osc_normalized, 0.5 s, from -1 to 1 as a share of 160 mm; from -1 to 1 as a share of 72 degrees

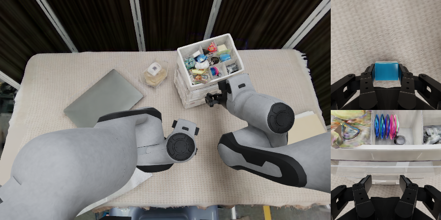R 582 -180 143, 55 22 -80, 37 -93 0, 53. L 394 -45 29, 17 -5 -98, -29 -96 0, 40. Camera 260 8 831, 34 1 -94, 3 -100 0

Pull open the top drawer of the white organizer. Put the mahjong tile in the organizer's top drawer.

[-0.298, -0.116, 0.008, -0.018, 0.042, 0.003, -0.27, -0.046, 0.012, 0.247, 0.000, 0.000, 0.000, 1.00]
